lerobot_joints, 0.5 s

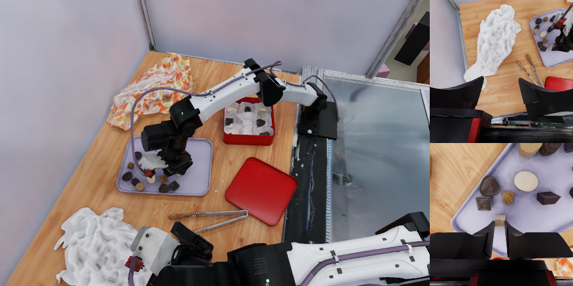R joints 40 148 136 -58 -6 -16, 415 51 26, 19 30 -94, 84 -55 -1, 24. L joints 22 66 65 -44 23 22, 301 368 232, 75 -12 -64, -16 -99 0, 86. Camera 192 428 817, 14 -54 -83, -97 -24 -1
{"right_j1.pos": 39.7, "right_j2.pos": 148.3, "right_j3.pos": 135.8, "right_j4.pos": -57.8, "right_j5.pos": -5.9, "right_j6.pos": -16.1, "right_grip.pos": 28, "left_j1.pos": 21.8, "left_j2.pos": 65.6, "left_j3.pos": 64.7, "left_j4.pos": -43.6, "left_j5.pos": 23.3, "left_j6.pos": 21.6, "left_grip.pos": 100}

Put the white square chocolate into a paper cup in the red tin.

{"right_j1.pos": 39.8, "right_j2.pos": 149.0, "right_j3.pos": 140.1, "right_j4.pos": -63.6, "right_j5.pos": -5.7, "right_j6.pos": -16.0, "right_grip.pos": 21, "left_j1.pos": 21.8, "left_j2.pos": 65.6, "left_j3.pos": 64.7, "left_j4.pos": -43.6, "left_j5.pos": 23.3, "left_j6.pos": 21.6, "left_grip.pos": 100}
